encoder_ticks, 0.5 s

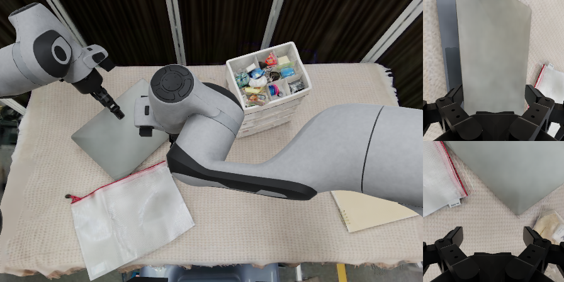R joints -26 42 67 -113 -52 132 -71, 524 117 164, 14 12 -98, 99 5 14, 85. L joints 30 38 -21 -92 -2 109 8, 606 325 121, -26 -30 -92, -61 -68 40, 85. Camera 260 8 831, 34 1 -94, 3 -100 0
1751,2525,2808,758,1456,3551,1235,85,2384,2481,1810,1003,2027,3290,2139,85

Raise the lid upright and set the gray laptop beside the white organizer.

1921,2625,2745,934,1399,3494,1095,85,2524,2319,1773,761,1888,3505,2299,41
